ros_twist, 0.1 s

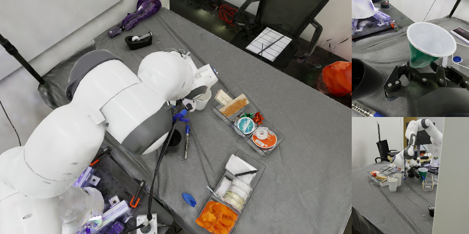R 453 81 58, -63 45 -63, 57 82 2, 68. Camera 182 -291 894, 35 29 -89, 64 -77 0

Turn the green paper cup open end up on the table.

twist: {linear: {x: 0.000, y: 0.000, z: 0.000}, angular: {x: 0.00, y: 0.00, z: 0.00}}
gripper: {position: 0.068}
